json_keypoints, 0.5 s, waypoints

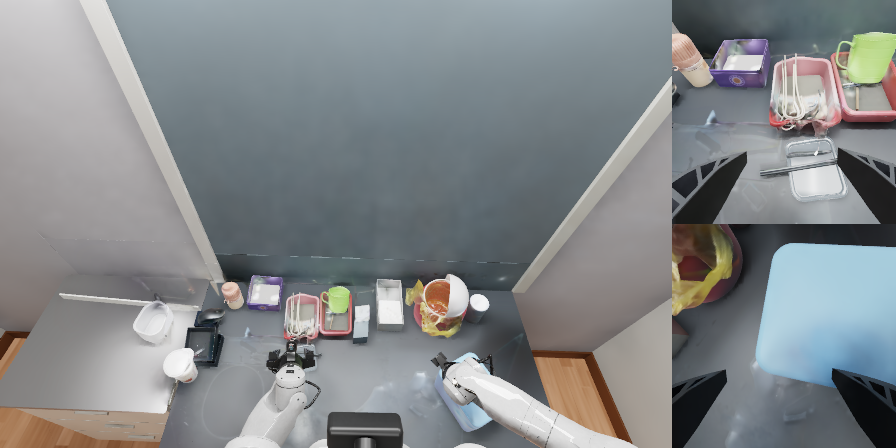R 312 -302 168, 34 -13 -93, -76 -62 -19, 89. L 386 203 150, 69 12 -72, 9 -99 -9, 89. Camera -61 47 1329, 65 2 -76, 3 -100 1
{"right": {"points": [271.1, -286.8, 279.7, 353.6, -268.5, 178.5, 270.9, -336.5, 157.6]}, "left": {"points": [303.3, 187.9, 235.4, 390.5, 148.9, 144.7, 380.9, 256.8, 154.3]}}

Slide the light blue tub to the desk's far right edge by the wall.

{"right": {"points": [248.5, -261.7, 273.4, 313.6, -240.1, 160.8, 227.6, -306.5, 151.2]}, "left": {"points": [303.3, 188.2, 235.5, 390.5, 148.8, 144.7, 380.9, 257.7, 154.4]}}
